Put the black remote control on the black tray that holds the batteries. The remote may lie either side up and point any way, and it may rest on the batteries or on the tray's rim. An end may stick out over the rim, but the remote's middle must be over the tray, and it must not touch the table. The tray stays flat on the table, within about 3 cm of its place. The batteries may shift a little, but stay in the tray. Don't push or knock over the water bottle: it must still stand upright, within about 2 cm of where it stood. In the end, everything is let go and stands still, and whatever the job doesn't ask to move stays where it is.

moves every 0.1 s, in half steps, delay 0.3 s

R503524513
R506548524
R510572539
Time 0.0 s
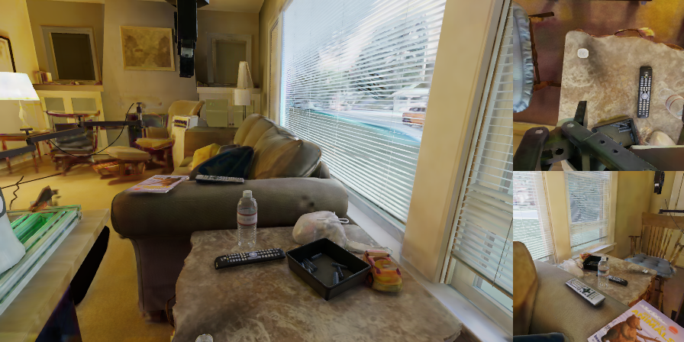C516 R470494368496600502471497596088e358409335

R513588548
R514592552
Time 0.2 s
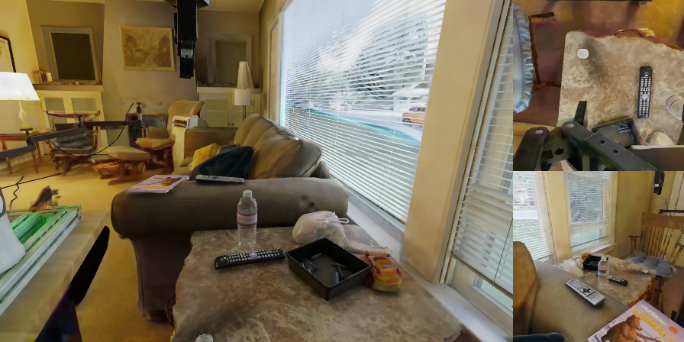C516 R470496368496600501470497595088e359409335

R512568540
R512566540
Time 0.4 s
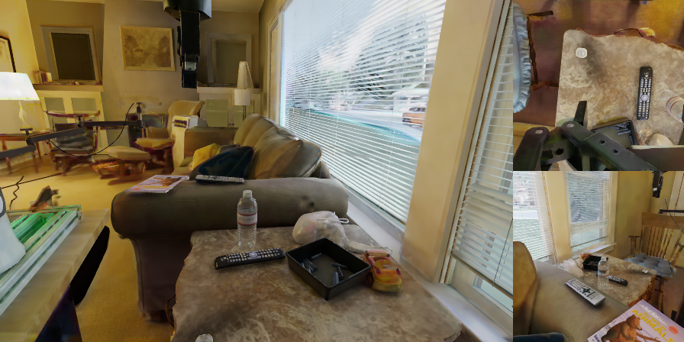C516 R471502371496600501470498595088e362408336

R513566542502504496500
R513576548
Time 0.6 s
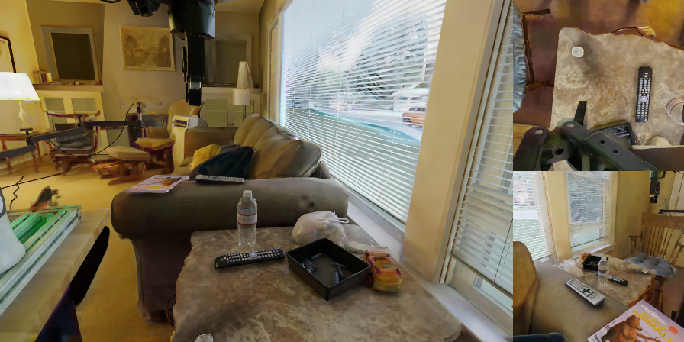C516 R471507374495600501469498595088e364407337

R508560539
R508564539
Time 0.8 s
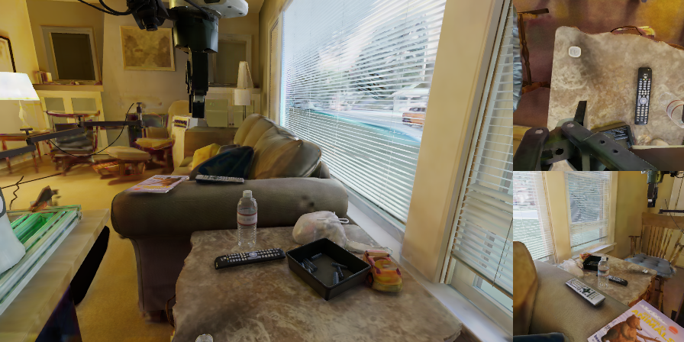C516 R472513376496600501469498595088e369407338

R510570542
R513580548
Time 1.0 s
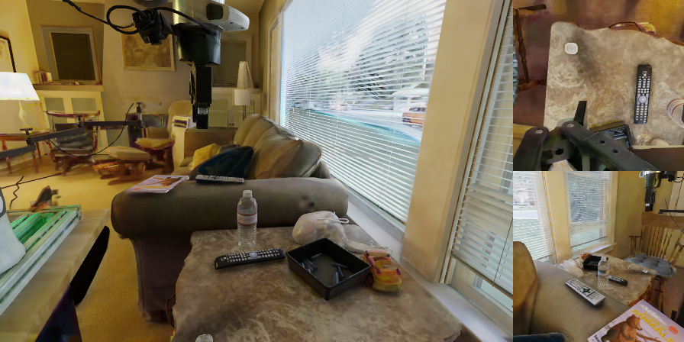C516 R473519379496600501469498595088e372406339

R509564540
R509568540
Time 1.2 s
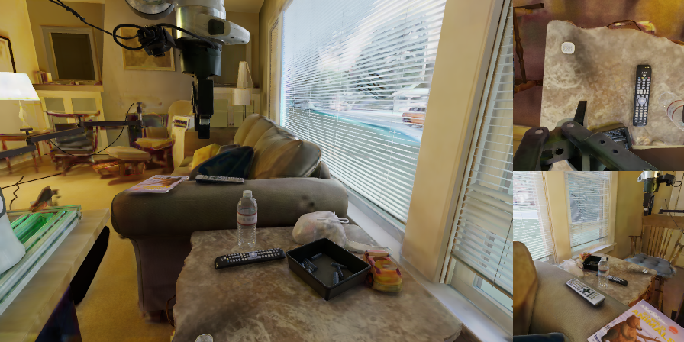C516 R473523381497600501470498595088e375406341

R512570543
R513580548
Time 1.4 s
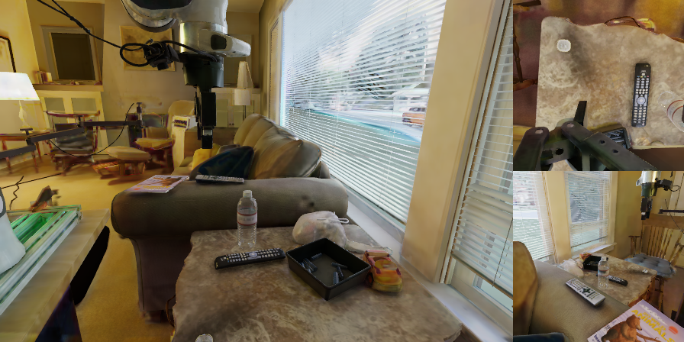C516 R474529384497600501469498595088e380405343

R510564539
R510568539501502499500
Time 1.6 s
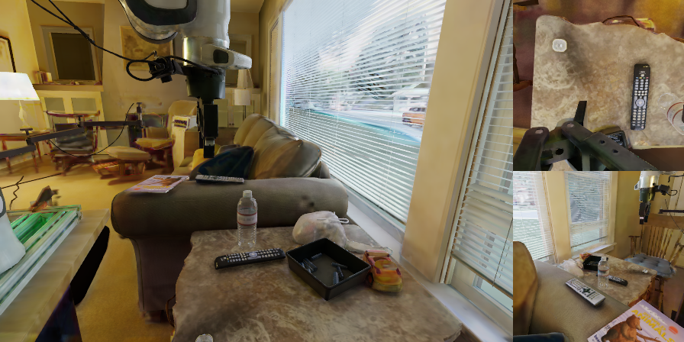C516 R474533386497600501470498595088e384405345

R515572541
R517580546
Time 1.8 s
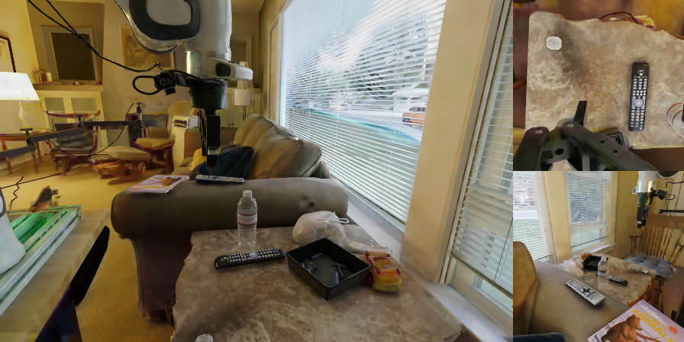C516 R475539389497600501470498595088e389406347

R515562538
R518566538
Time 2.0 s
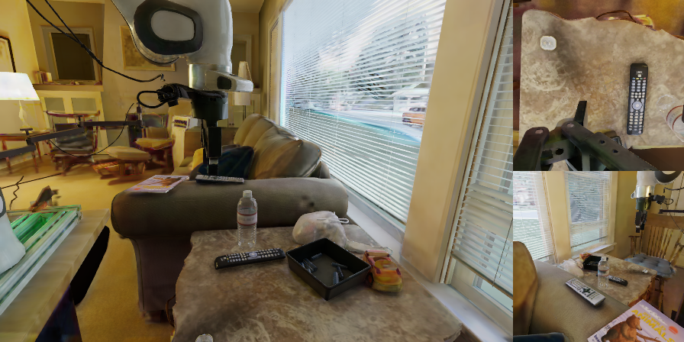C516 R475544391497600502470498595088e394406349

R522570540497502497500
R524580545
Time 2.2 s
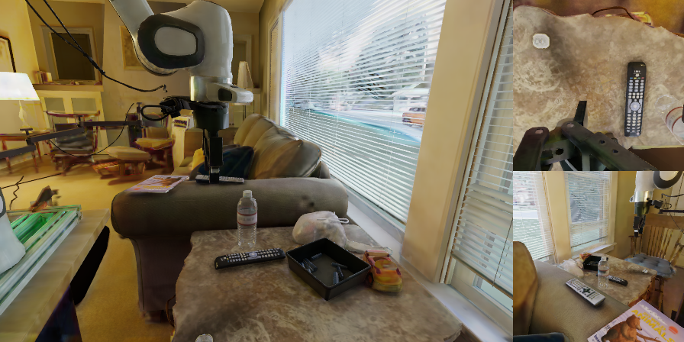C516 R475550394497600502470497595088e399407351

R519566539
R519572539
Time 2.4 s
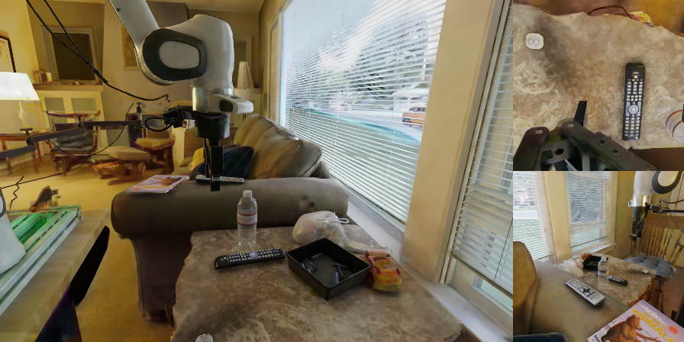C516 R476553395497600502470497595088e403408352

R520576541
R523584544
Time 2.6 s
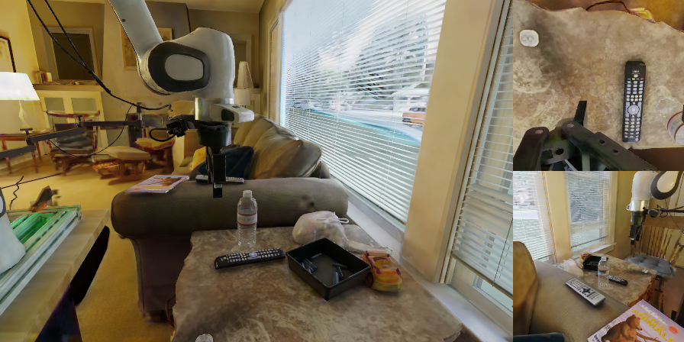C516 R476560398498600501470498595088e409411355

R521566535
R522572534
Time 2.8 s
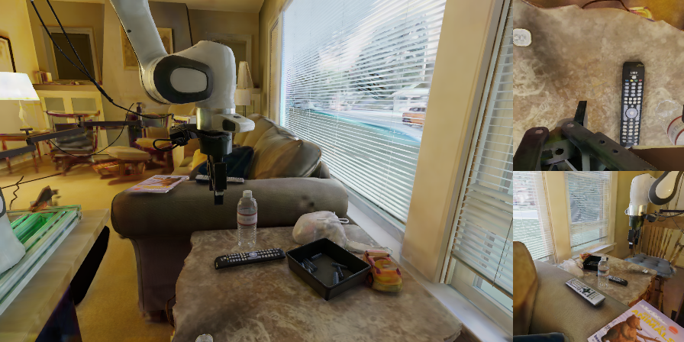C516 R477565400498600501470498595088e414413357

R526578533
R526586536
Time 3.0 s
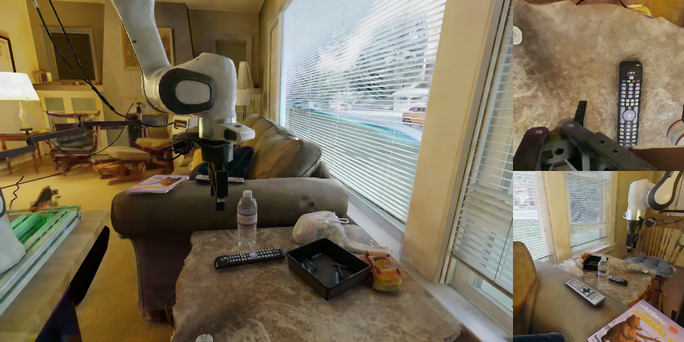C516 R477569402498600501470498595088e418415359

R522570528
R522576528499500496500
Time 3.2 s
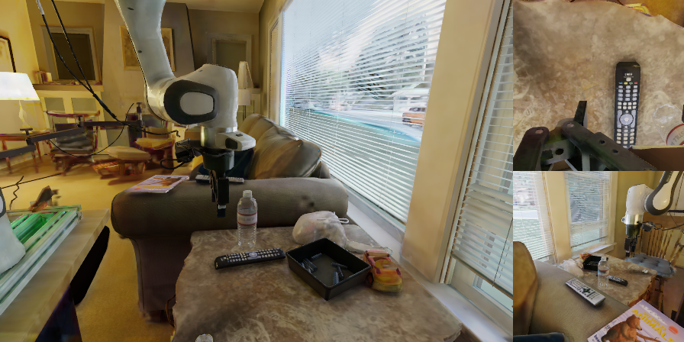C516 R477575405497600502470498595088e424419363

R524574527
R524572527498502494500
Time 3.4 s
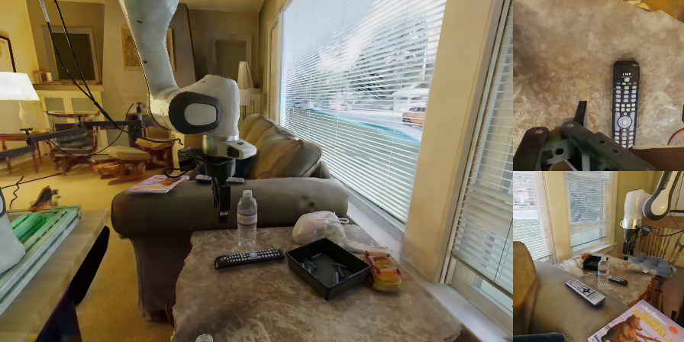C516 R478581407497600502470498595088e428423365

R523566525
R521552521
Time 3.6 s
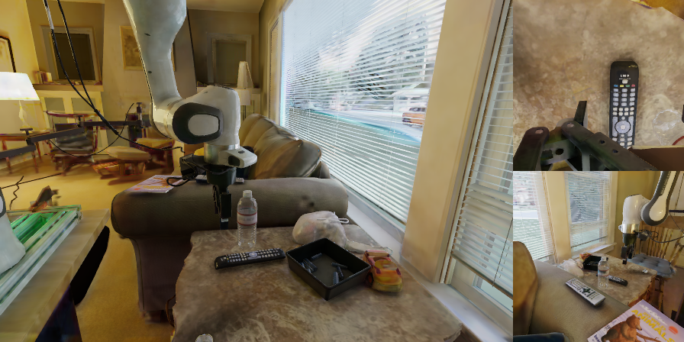C516 R478586409497600502470498595088e431426368

R520542517
R521534511
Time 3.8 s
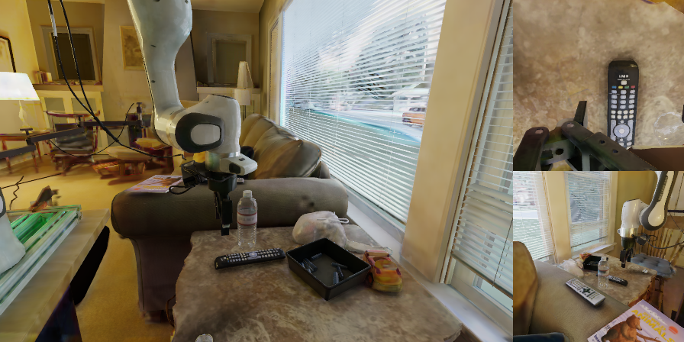C516 R479591411498600501470498595088e434430371

R519530510
R518526508
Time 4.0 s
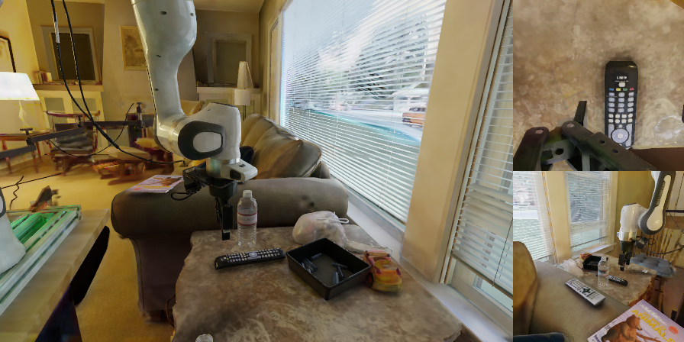C516 R479593412498600501470498596088e435432373

R516524510
R516524510
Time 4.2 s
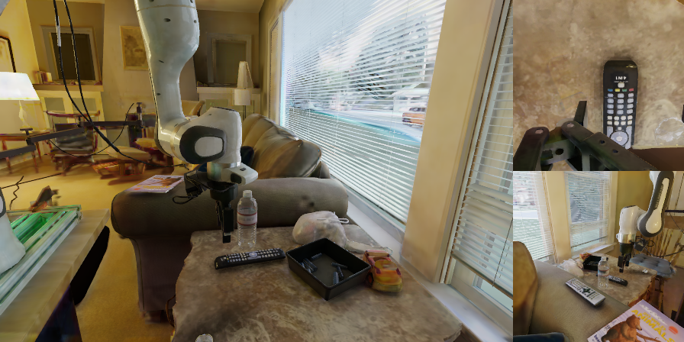C516 R479596412498600501471498596088e437435375

R515524508
R515522508
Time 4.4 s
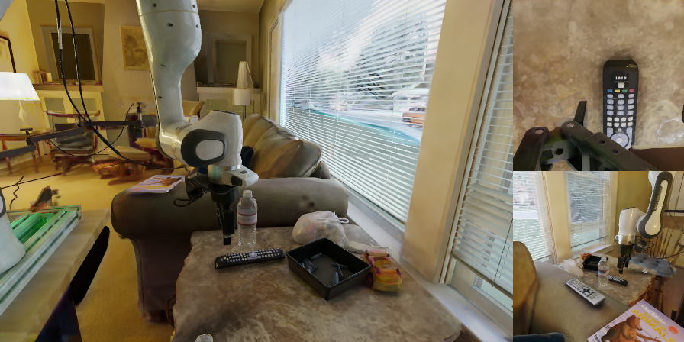C516 R480598413498600501471498596088e437436375

R514516507
R514510504
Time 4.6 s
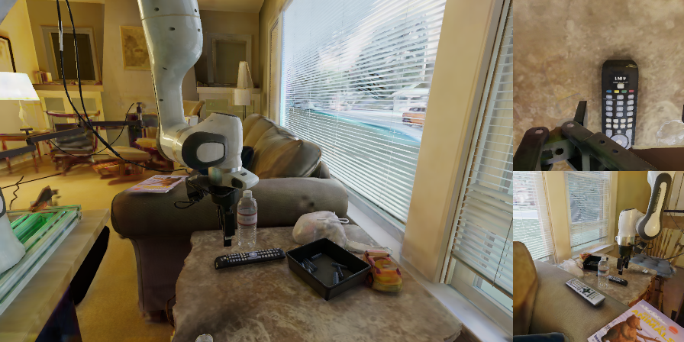C516 R480599413498600501471498596088e438437376

R514504504
R513502502
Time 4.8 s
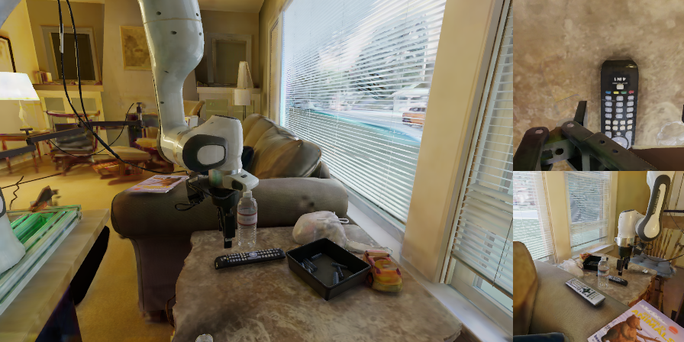C516 R480600413498600501471498596088e439438377

R513502502
R513502502
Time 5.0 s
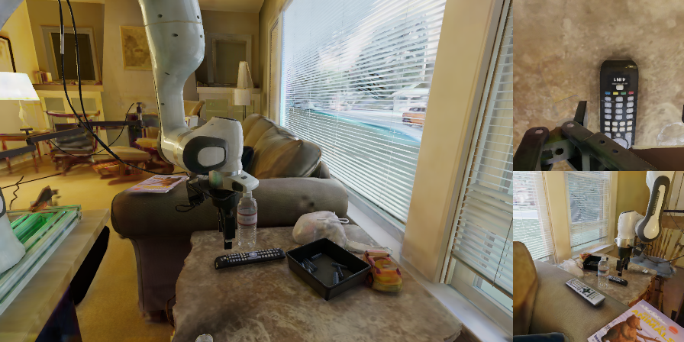C516 R480601414498600501471498596088e439439377

R510502502
R507502502
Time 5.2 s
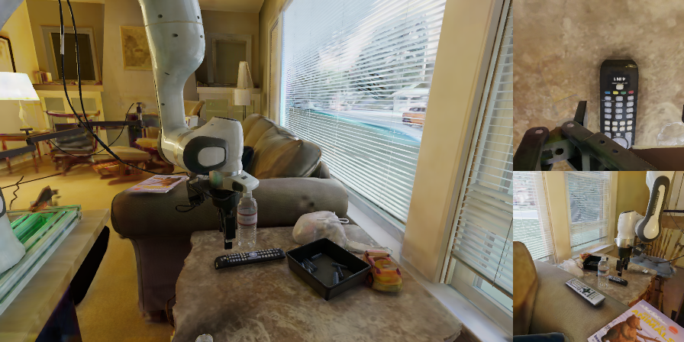C516 R480601414498600501471499596088e439439377

hold
hold
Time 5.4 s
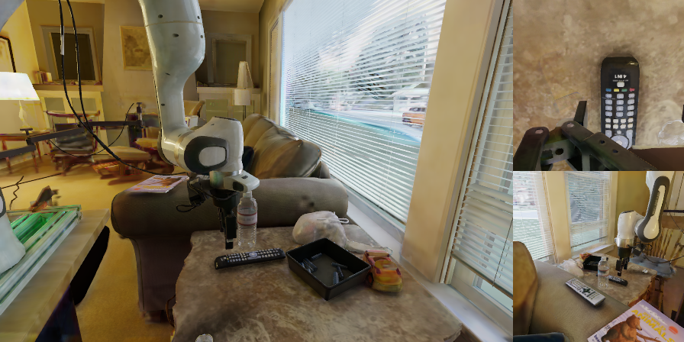C516 R481601414499600501471499596088e439439377

hold
hold
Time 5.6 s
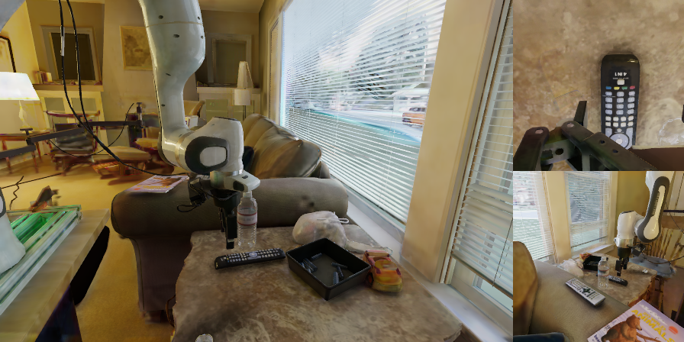C516 R482601414500600500471499596088e439439378

hold
R504520502
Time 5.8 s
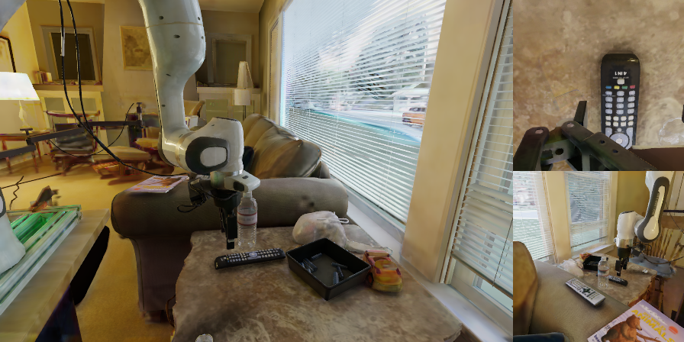C516 R482601414500600500471499596088e439440378

R508542503
R508558503
R508564503
R507560505
R507548505
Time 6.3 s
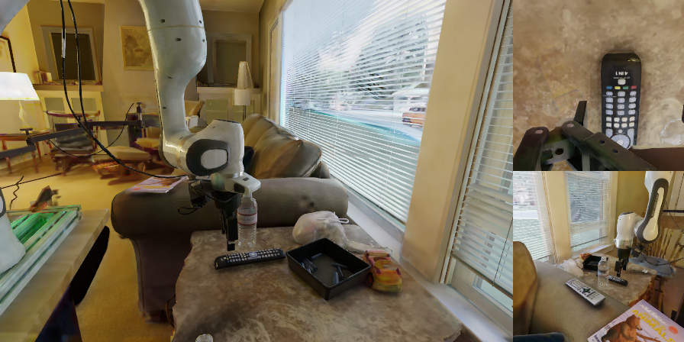C516 R482604414500600500471499596088e440441379

R507532505
R507524505
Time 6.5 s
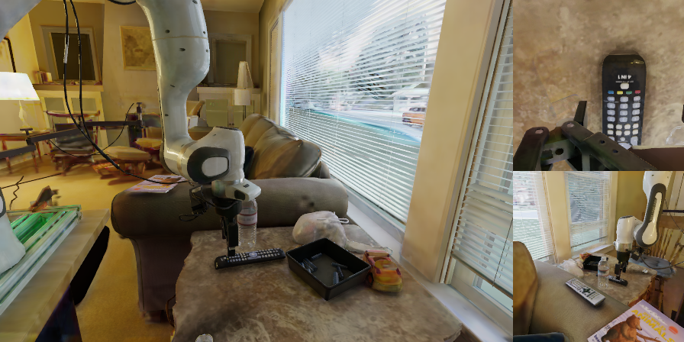C516 R482609414499600500471499596088e442446380

R505520503
R505518503
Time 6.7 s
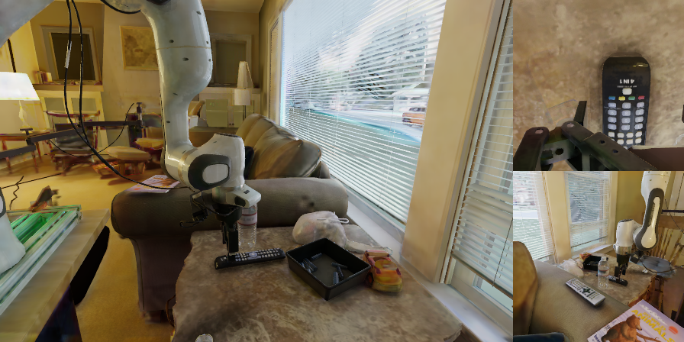C516 R483613414499600500471499596088e443449381

R503520503
R501518501
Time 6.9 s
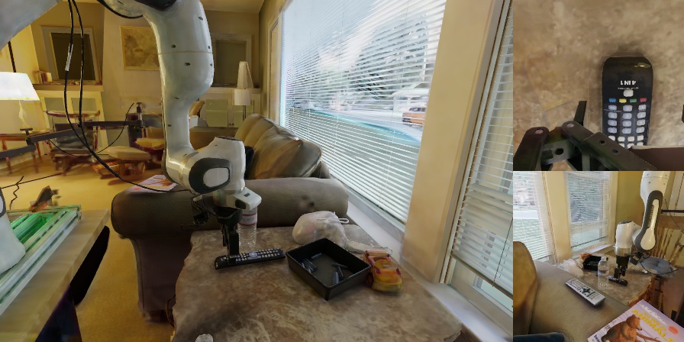C516 R483614414499600500471499596088e444450382

R501516501
R501514501
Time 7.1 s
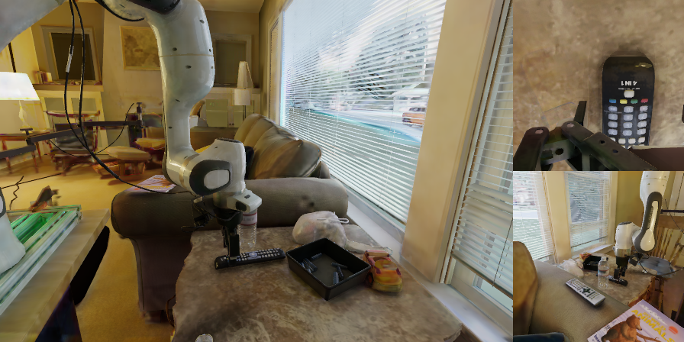C516 R483615414499600500471499596088e444451382

R501510501
R501506501
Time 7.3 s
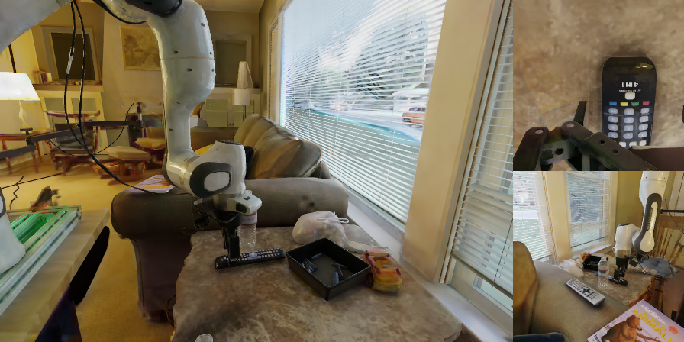C516 R483617414499600500471499596088e445452383

hold
hold
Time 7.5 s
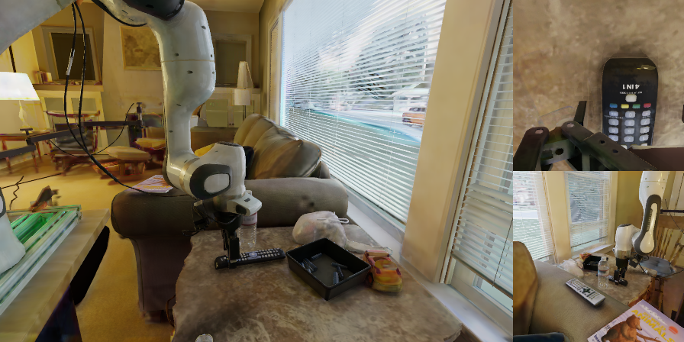C516 R483617414499600500471499596088e445453383

R501500501500498500460
R501498501500498500460
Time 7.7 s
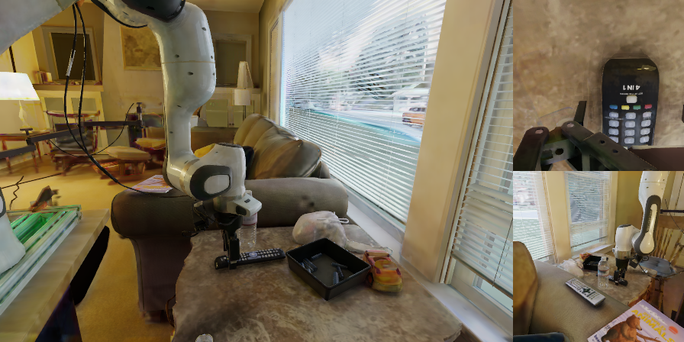C516 R483618414500600500471499596088e445454383

R500500500500498500460
R499500499500498500460
